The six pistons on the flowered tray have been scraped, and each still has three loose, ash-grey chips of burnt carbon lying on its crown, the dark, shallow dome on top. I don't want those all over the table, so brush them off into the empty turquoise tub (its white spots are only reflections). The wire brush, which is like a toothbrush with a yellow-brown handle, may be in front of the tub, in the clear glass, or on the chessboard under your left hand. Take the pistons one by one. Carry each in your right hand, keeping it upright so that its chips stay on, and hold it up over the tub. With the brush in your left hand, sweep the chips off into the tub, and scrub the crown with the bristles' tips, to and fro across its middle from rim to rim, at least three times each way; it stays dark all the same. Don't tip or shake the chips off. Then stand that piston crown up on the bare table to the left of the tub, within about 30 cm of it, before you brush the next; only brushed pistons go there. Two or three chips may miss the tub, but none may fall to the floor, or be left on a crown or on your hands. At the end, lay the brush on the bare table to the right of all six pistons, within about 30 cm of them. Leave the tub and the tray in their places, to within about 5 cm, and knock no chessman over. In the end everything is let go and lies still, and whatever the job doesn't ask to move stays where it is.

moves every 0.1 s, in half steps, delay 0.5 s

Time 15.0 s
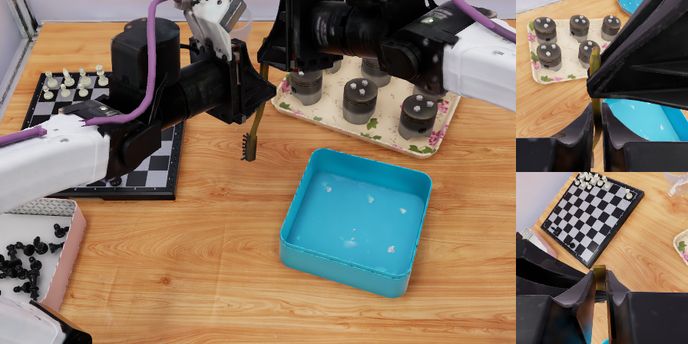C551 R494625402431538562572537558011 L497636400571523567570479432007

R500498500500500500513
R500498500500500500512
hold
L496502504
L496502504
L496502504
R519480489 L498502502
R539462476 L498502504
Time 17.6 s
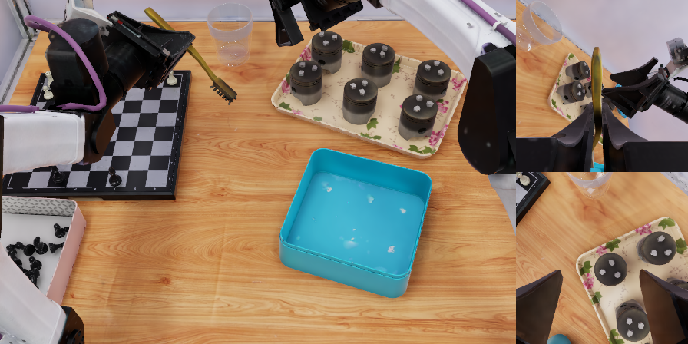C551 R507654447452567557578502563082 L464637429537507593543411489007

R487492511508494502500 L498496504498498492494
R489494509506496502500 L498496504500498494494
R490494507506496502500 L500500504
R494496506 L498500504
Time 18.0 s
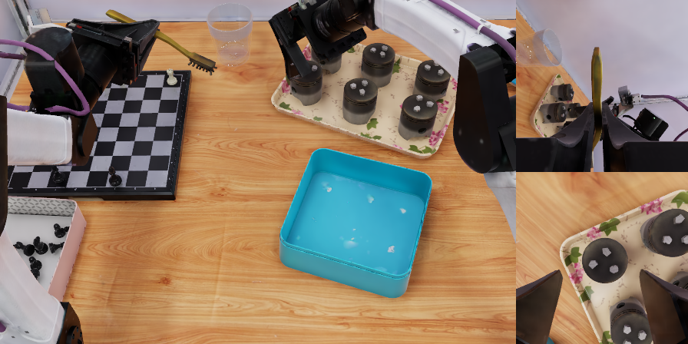C551 R510668445455573551576501565082 L452635433526501597520402496007

R496498504
hold
hold
R500504500
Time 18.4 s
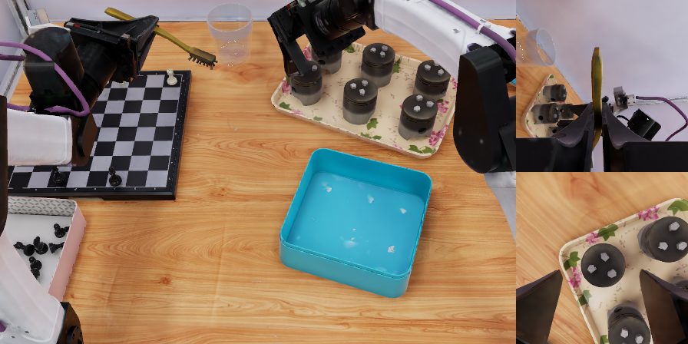C551 R509667447454572553575500566082 L452634433526500597516401495007

R502504500
R502504500
R500504500
R500504498
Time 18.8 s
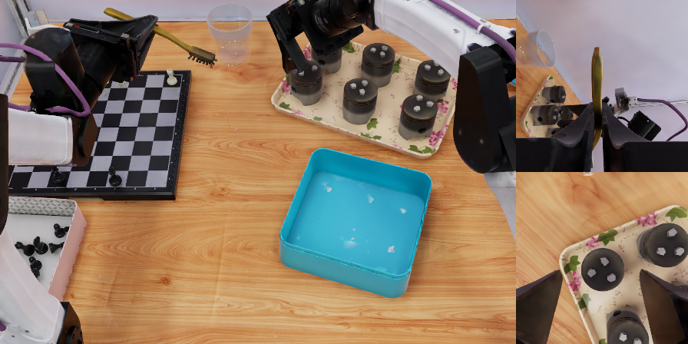C551 R509666447453570554575499567082 L452634434525500597515401496007

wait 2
R502542502
R504580504
R504604502498500500489
R504612498496500500489
R502572502500500500492
R500536506
R502512506
R502506504
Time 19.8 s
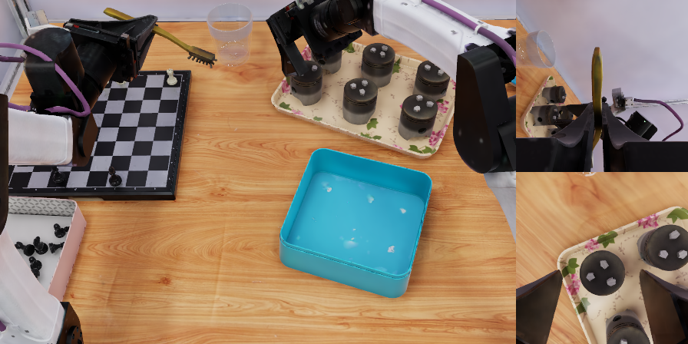C551 R509670448453570554575499567081 L452634434525500597515401496007

R504510500
R506514496
R506514494
R506512494
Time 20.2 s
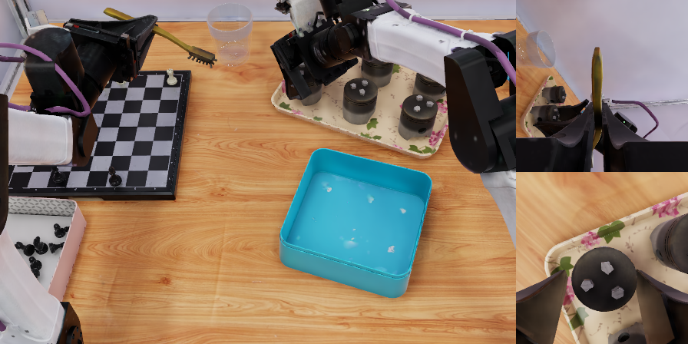C551 R509681447453571553574500567072 L452634434525500597515401496007

R504504498
hold
hold
hold
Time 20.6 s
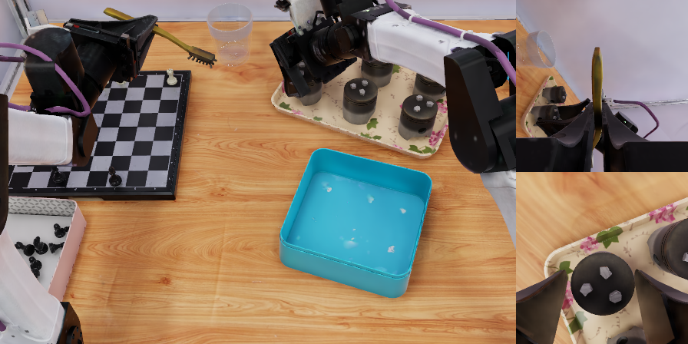C551 R508681448452570554574499567072 L452634434525500597515401496007

hold
hold
R498498500500500500489
R498496500500500500489
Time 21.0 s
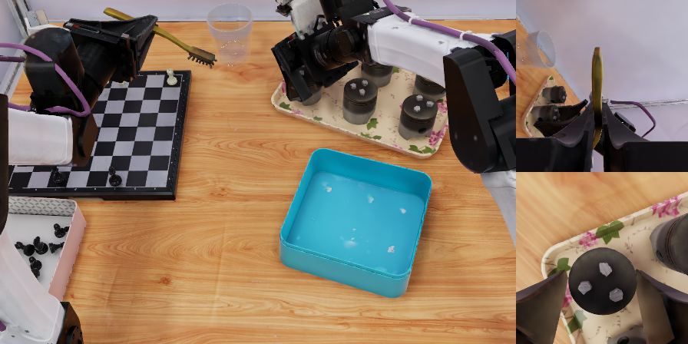C551 R509682447453571553575500567072 L452634434525500597515401496007

R500496500500500500485
R500496500500500500492
R498496500500500500482
R498496500500500500485
R498496500500500500486
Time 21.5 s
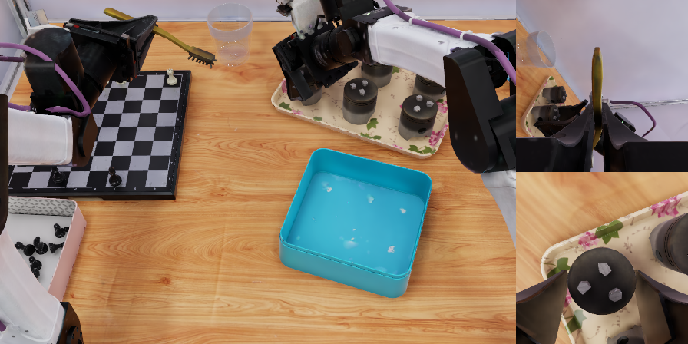C551 R509682447453571553575500567065 L452634434525500597515401496007

R498496500500500500486
hold
R498486500
R500476500
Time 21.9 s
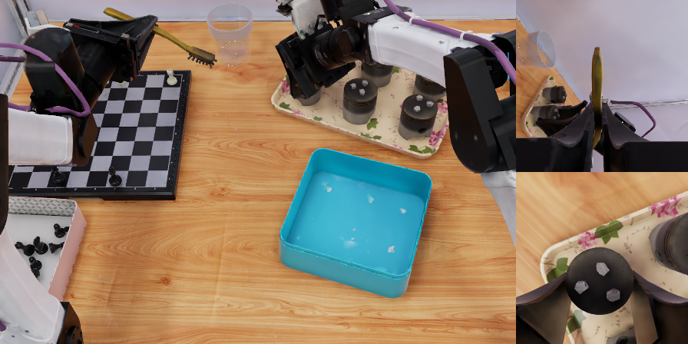C551 R509682447453571553575500567056 L452634434525500597515401496007

R500450500
R500422502
R498390492508500506490
R499370480512500509490
R505364446510502509490
R508348424510504509490
R512360399510506507490
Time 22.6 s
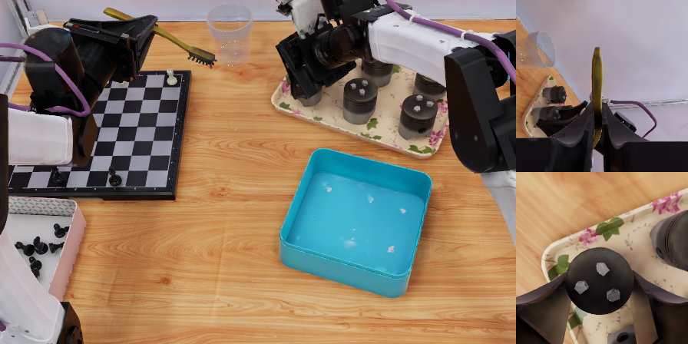C551 R510681447454572552575500567056 L452634434525500597515401496007

R509380382508506506490
R510422362506508504490 L510502497498504500494
R510452360506510504490 L522502495498506500494
R514470363506514502490 L551502487500514500494
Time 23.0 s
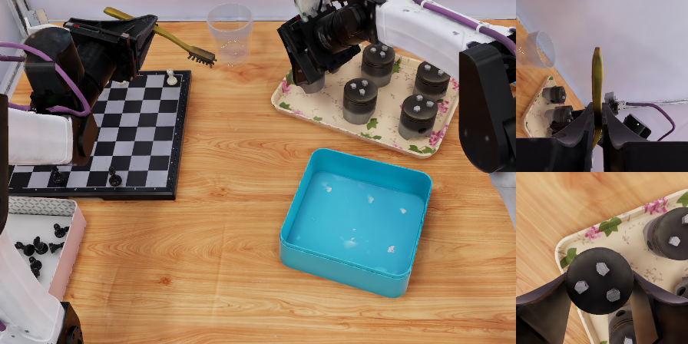C551 R511670443453571552575500567056 L452634434525499597515401496007

R513470373508514504490 L573502480500518500494
R513472387510516505490 L600504470500526500494
R514482395510516505490 L614506461500530500494
R513494413508516504490 L623508451500532500494
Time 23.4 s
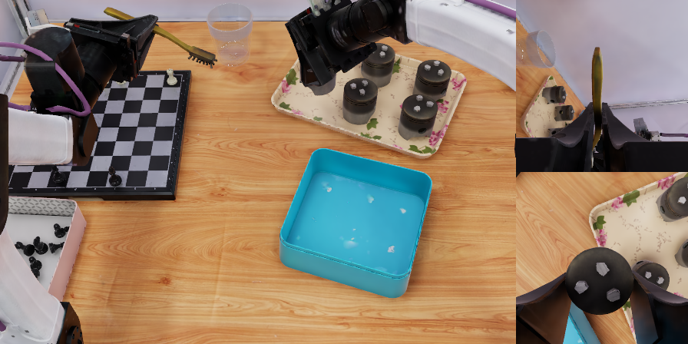C551 R513656424453571552574501567056 L452634434525500597515401496007

R512508427506516504490 L625510445500534500494
R509508452506516504490 L616512441500532500494
R506504470508514504490 L606514442500530500494
R500492492510512505490 L581510449502524500494
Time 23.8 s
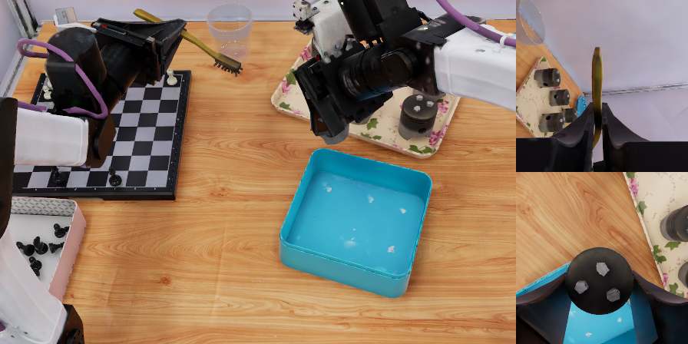C551 R516656400455574551575501566056 L465634431536500593515401495007

R498486504512510507490 L565510456502520500494
R497482512512510507490 L534506472502510498494
R497484510510508507490 L515506485
R498484508510508507490 L500506494
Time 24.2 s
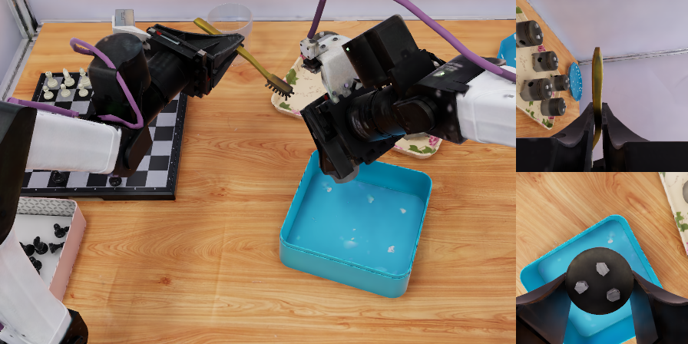C551 R518659386458576550577500564056 L486635422553501585513401493007

R498484508510508507490 L496508498
R498484508508506504490 L496508498
R498488506506504504490 L496510498
R498494506 L496510496
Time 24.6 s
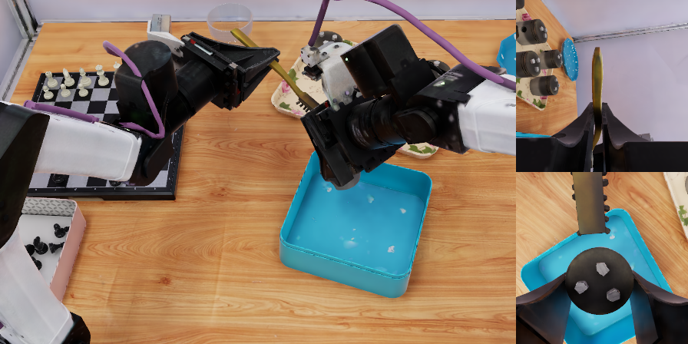C551 R518660385459575551578500563056 L497635416562501579512401491007

L496510496
L496510496
R502504498 L496506500
R502504498 L498504500
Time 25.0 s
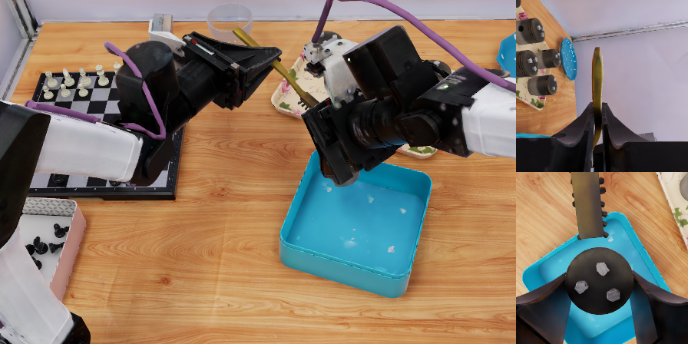C551 R518658385459573555580499561056 L497635416562500579512401490007

R502504498
hold
hold
hold
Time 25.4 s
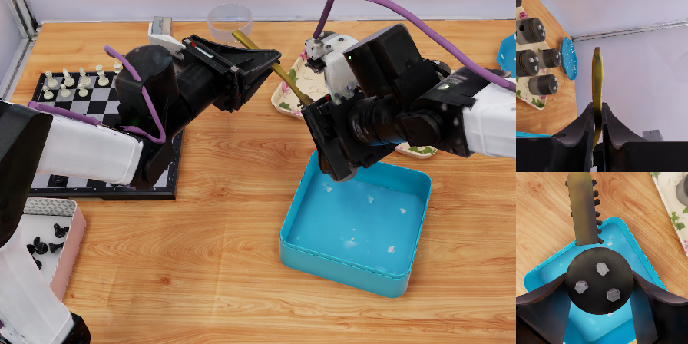C551 R518657386458572556580500560056 L497636415562499579512401490007

hold
R494502494500496498490 L508508500500502500494
R487500487500494498490 L518516501
R487500487500494498490 L522522497500504500494
R491502489 L525518491500506500494
R498502496 L519502489
L513494491
L508492492
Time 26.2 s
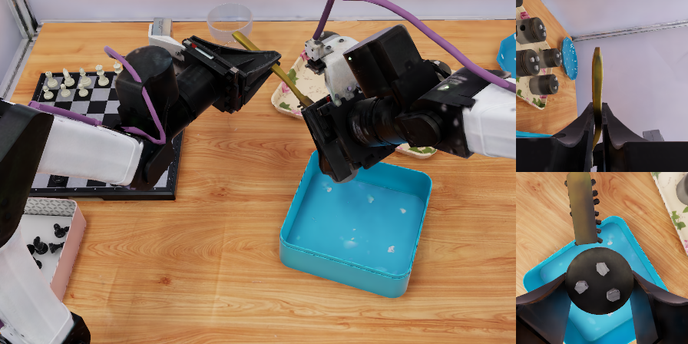C551 R518658386458572556580500560056 L497637415562500579512401490007

L508494492
L508494494
L508496494
L506496494
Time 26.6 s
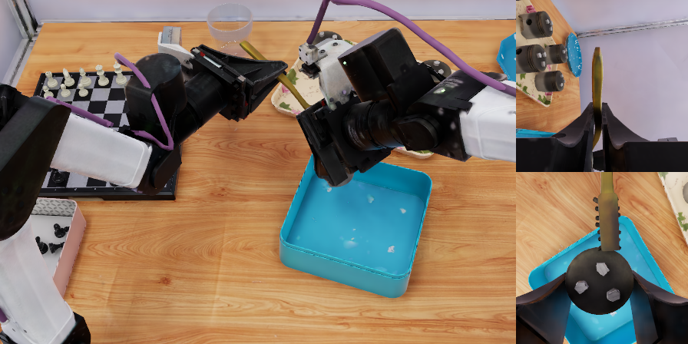C551 R516658384457572555579500562056 L499641415563501578513401492007

L504496496
hold
hold
hold
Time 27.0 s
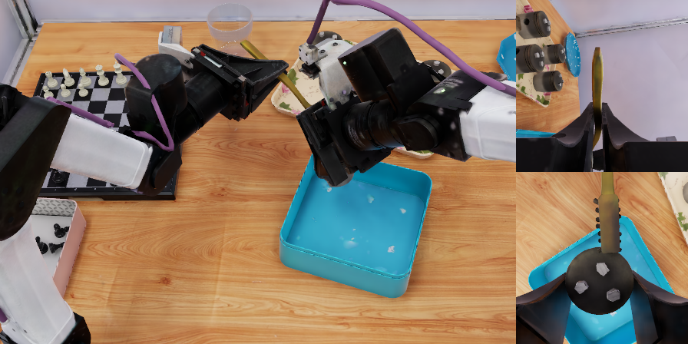C551 R516658384457572555579500562056 L500640415563501577512401491007

L525500479502508500494
R502500500 L550504461502516500494
L569506442500522500494
L572508436500524502494
L521510481498508502494
L473508524500492502494
